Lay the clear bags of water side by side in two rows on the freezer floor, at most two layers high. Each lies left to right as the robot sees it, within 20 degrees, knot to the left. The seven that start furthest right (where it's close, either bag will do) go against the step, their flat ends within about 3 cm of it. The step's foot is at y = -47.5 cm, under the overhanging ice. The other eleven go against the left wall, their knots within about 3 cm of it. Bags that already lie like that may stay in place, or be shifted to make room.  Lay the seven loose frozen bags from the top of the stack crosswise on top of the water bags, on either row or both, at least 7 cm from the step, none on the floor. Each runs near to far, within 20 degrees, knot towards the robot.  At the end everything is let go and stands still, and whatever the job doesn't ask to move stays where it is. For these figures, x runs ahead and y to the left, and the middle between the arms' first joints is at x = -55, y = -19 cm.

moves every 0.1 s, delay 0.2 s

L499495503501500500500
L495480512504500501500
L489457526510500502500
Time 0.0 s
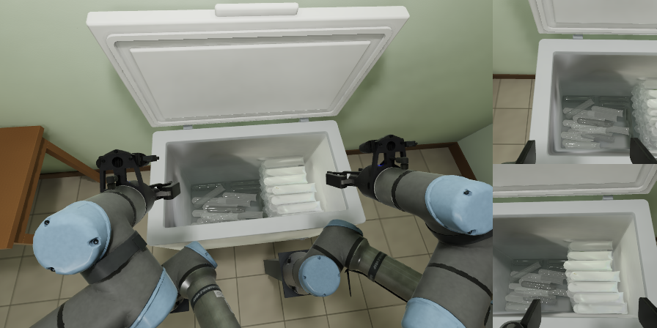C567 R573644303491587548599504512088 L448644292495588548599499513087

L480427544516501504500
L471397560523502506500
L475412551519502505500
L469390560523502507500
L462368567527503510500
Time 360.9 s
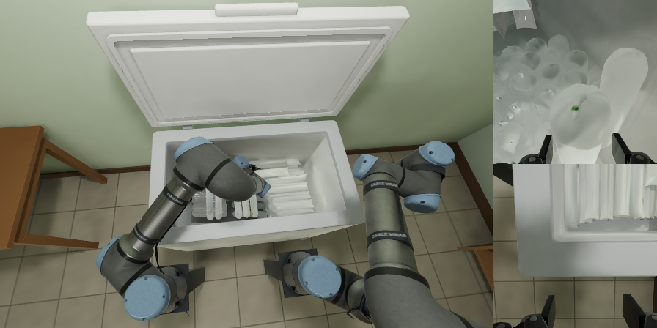C567 R636714314500600500490500599065 L535817366563565543491452587059

L503504502
L502502501500500500493
L501501501500500500493
L500500501500500500493
hold
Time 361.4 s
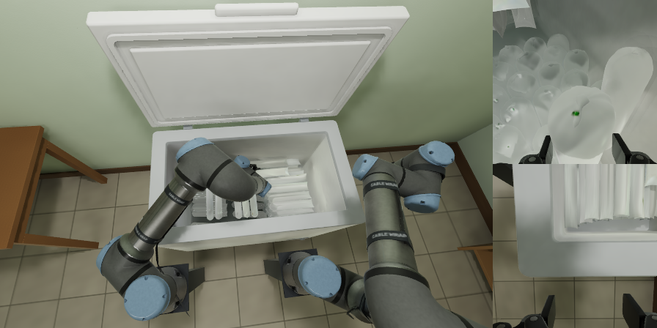C567 R636714314500600500490500599065 L536819367563565543491452587059

hold
hold
hold
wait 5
L501500500500500500460
L501499500500500500460
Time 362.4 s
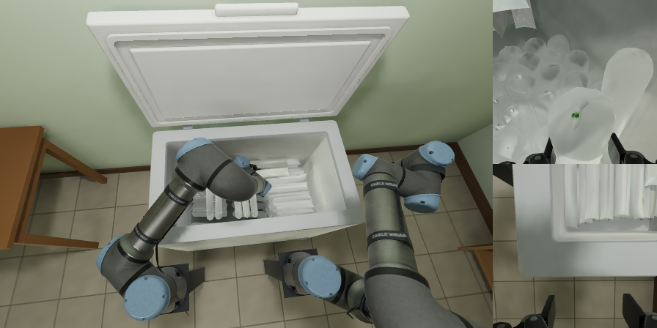C567 R636714314500600500490500599065 L536819367563565543491452587052

L501499500500500500460
hold
L501499500500500500460
L501499500500500500460
L501499500500500500460
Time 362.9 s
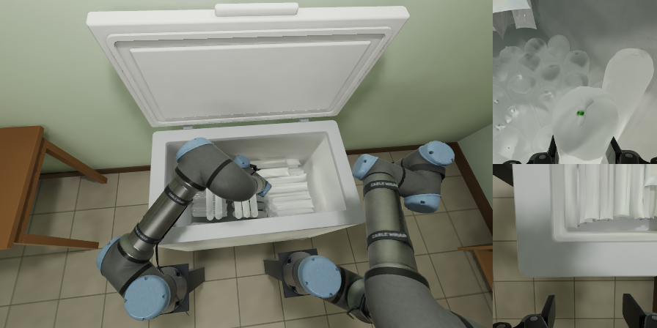C567 R636714314500600500490500599065 L536819367563565543491452587046

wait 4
L499495500499500505490
L498489499499500510490
L498486499499500513490
L498482499499500515490
L498480499499500515490
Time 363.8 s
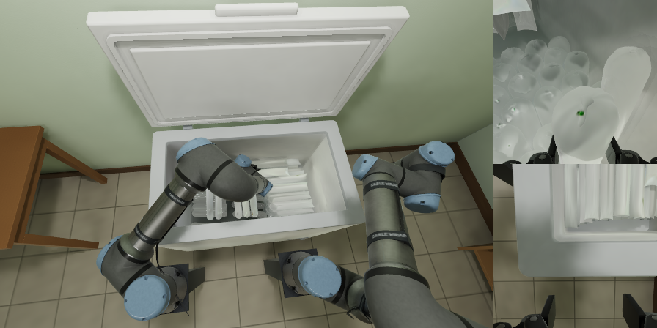C567 R636714314500600500490500599065 L536818367560568542492452588047

L498478499498500515490
L498479500499500514490
L498478500498500514490
L498478500499500515490
L498477500498500515490
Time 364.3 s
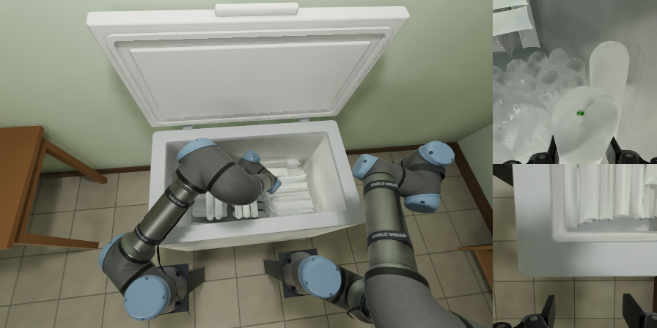C567 R636714314500600500490500599065 L535811366548578541500453588047

L498480500499500513490
L498479500499500514490
L498479500499500514490
L498477500498501515490
L498481500499501513490
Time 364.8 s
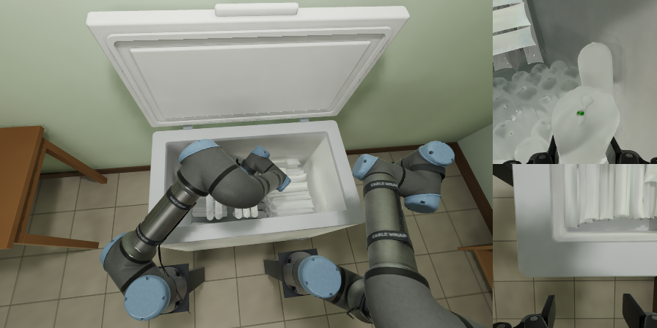C567 R636714314500600500490500599065 L535806366537584540506455589047

L498480500498501514490
L498479500499500515490
L498478500498500516490
L498482500499500513490
L497482500499500514490
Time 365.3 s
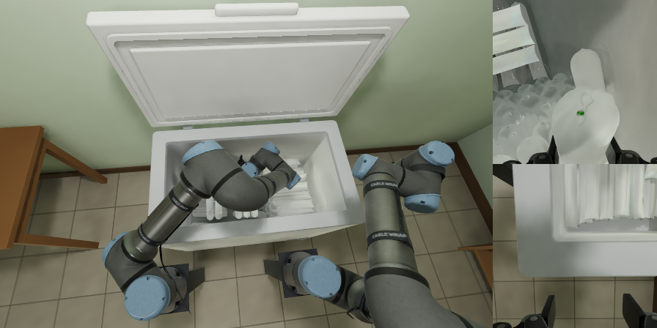C567 R636714314500600500490500599065 L534799366523590538514458590047

L496483499498500515490
L496483499498500516490
L496481499498500518490
L496480499498500520490
L496482499498500518490
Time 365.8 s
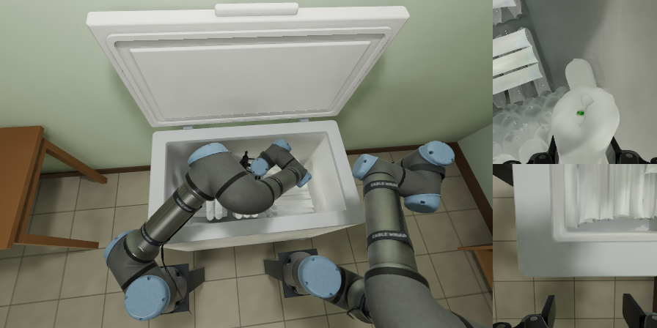C567 R636714314500600500490500599065 L534793366511592537519461590047

L496481499498500514490
L497480499499500509490
L498480499499500505490
L498485499
L499489499
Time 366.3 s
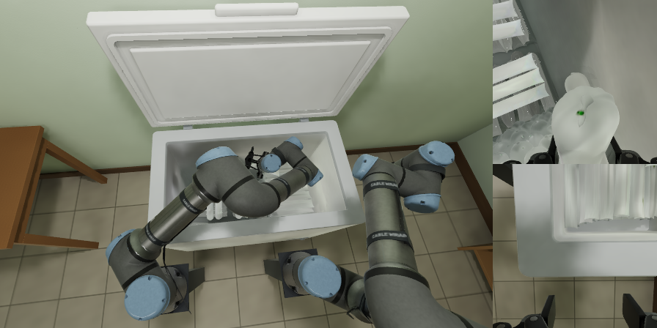C567 R636714314500600500490500599065 L533786366496593536525467591047

L500492500
L500496500
hold
hold
hold
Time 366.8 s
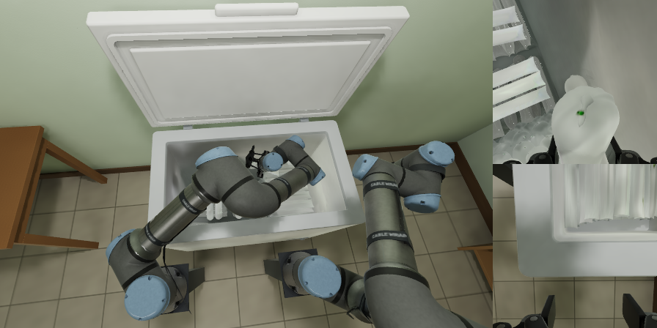C567 R636714314500600500490500599065 L533783366494593535526467591047

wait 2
L494501498500498501490
L476502493500492502490
L451503484500483504490
L422502473501473507490
L397500464503464509490
L379495455506459511490
L402495463505467509490
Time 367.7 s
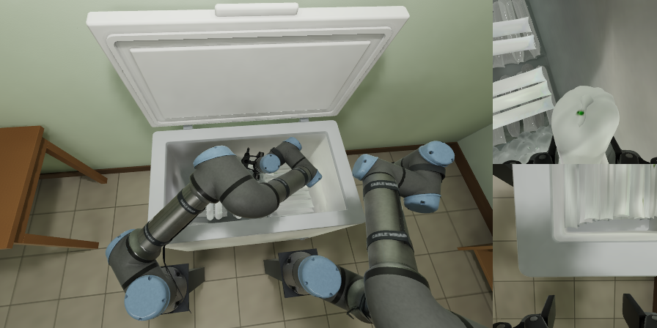C567 R636714314500600500490500599065 L520783362485593534512468594047

L399491460507467509490
L402488460508469509490
L407486461508471509490
L422487467507477507490
L446490477505484505490
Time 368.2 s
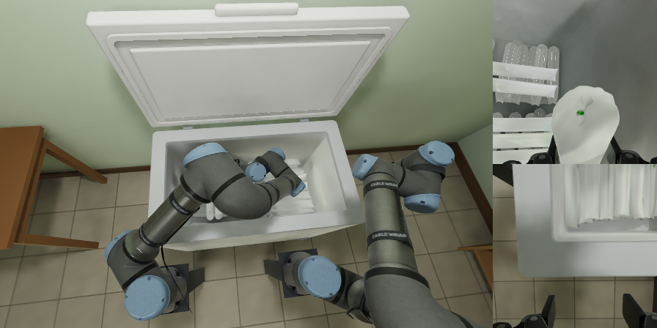C567 R636714314500600500490500599065 L492781351466589531484462591047

L467494486503491503490
L482497493502495502490
L491499496
L495500498
L497500499
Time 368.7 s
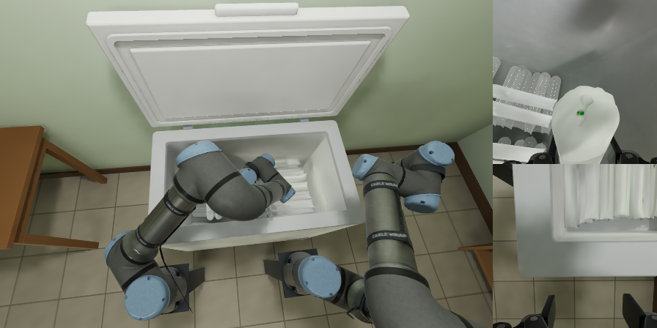C567 R636714314500600500490500599065 L476778344457585529472457586047

hold
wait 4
L498507502500498499490
L490524506500493498490
L478551511500485496490
L462583515500476495490
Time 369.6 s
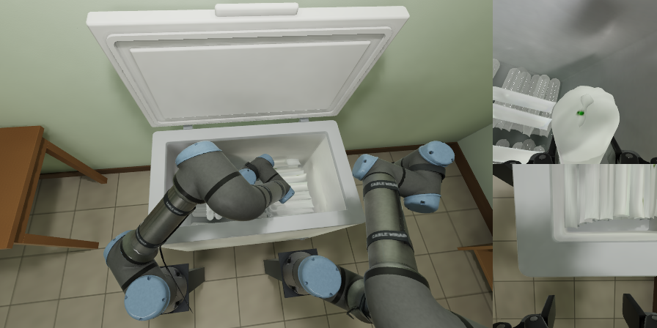C567 R636714314500600500490500599065 L475779344456585529471456585047

L445614516501468493490
L452597512501473494490
L440615507501468494490
L428630499502464493490
L440606497501471495490
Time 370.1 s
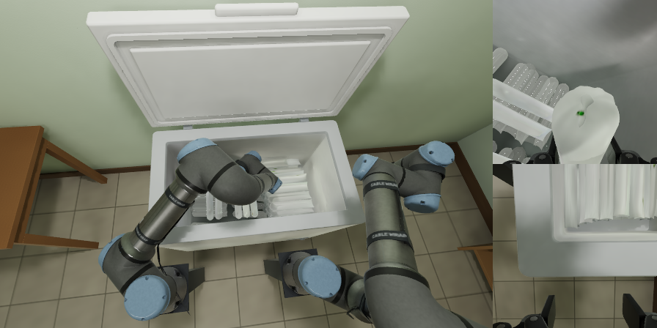C567 R636714314500600500490500599065 L464802348455587519450458575047

L430619487502467494490
L448587488501476496490
L440598479501473495490
L437602472502472495490
L437601468502472496490
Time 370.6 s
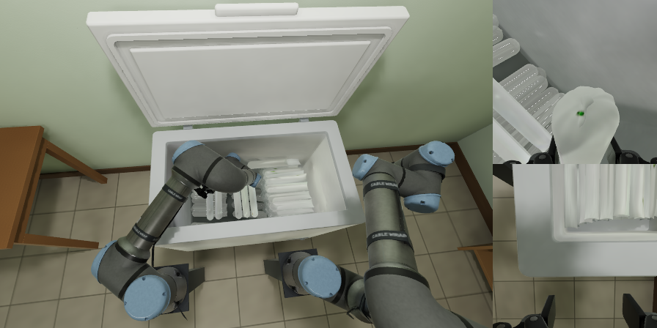C567 R636714314500600500490500599065 L445835347456590506426460554047

L447584470501477497490
L464559477501484498490
L478536485500490499490
L489519491500495499490
L495510495
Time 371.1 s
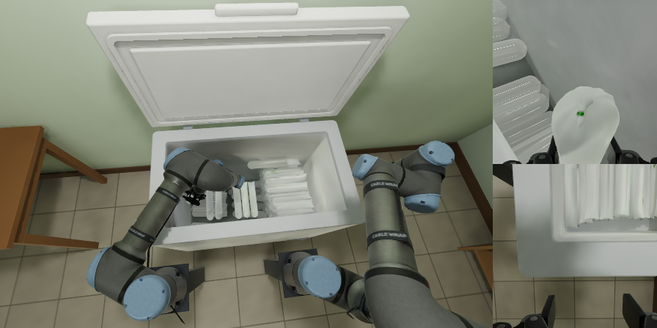C567 R636714314500600500490500599065 L429860339459591497414462534047

L498506497
L499504497
L499502498
hold
hold
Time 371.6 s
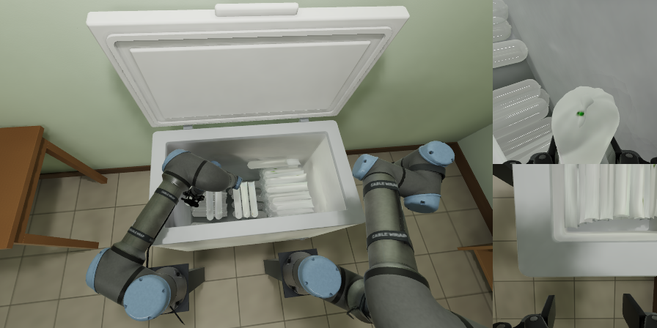C567 R636714314500600500490500599065 L427864338460591496412463531047

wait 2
L500505500
L500511501
L500517501
L500520502
L500520497501499501490
L500520493502497503490
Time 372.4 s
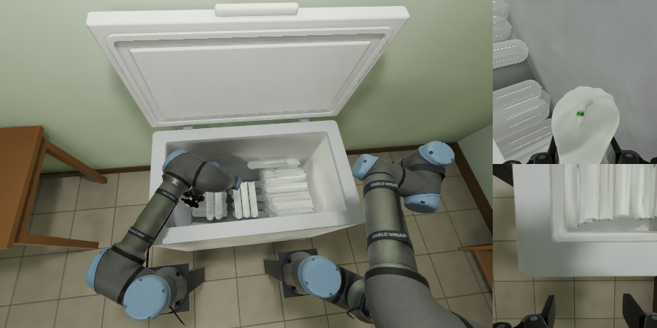C567 R636714314500600500490500599065 L427866338460592496412463531047

L501515492502497503490
L502515489503496504490
L502514487504496504490
L502512489503497504490
L502514488504496504490
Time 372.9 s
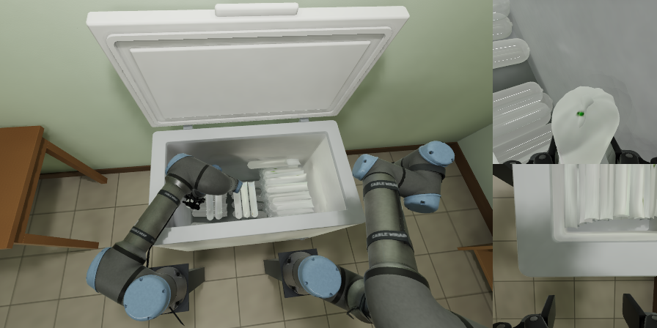C567 R636714314500600500490500599065 L427872336458591496412461528047

L502515487504496504490
L502515488503496503490
L502516488504496503490
L502517488504495504490
L502515489504496503490
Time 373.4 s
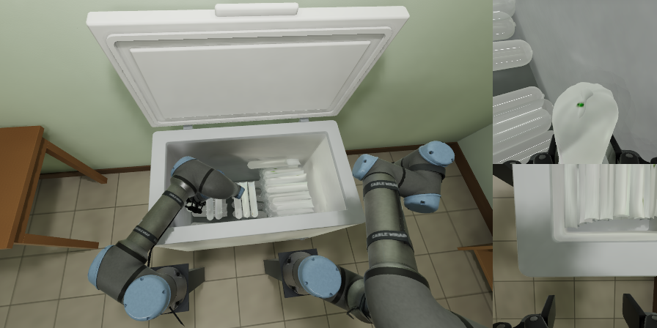C567 R636714314500600500490500599065 L427876331454589497413456522047

L502517489504495503490
L502518490504495503490
L502517491503495503490
L502518491504495503490
L502518491504495503490
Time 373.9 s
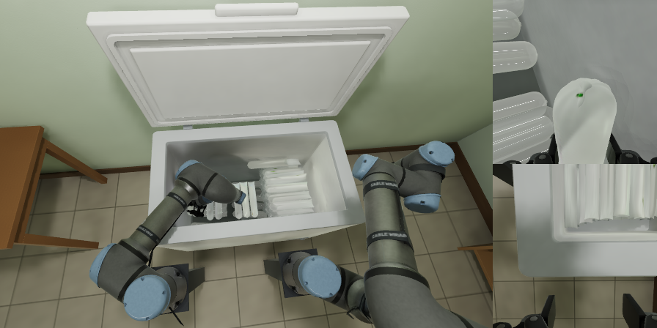C567 R636714314500600500490500599065 L428881328452587498414453517047

L502517492504495503490
L502518492504495503490
L501519492504494503490
L501517493504495502490
L501518494504494502490
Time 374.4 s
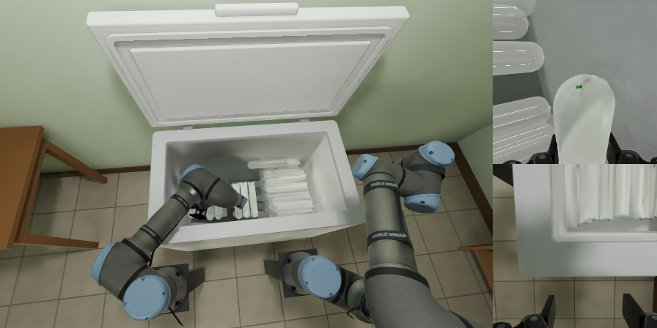C567 R636714314500600500490500599065 L428886325449586499414449510046

L502519494504494502490
L502517495504495502490
L502518495504494502490
L502520496505493502490
L502517497504494501490
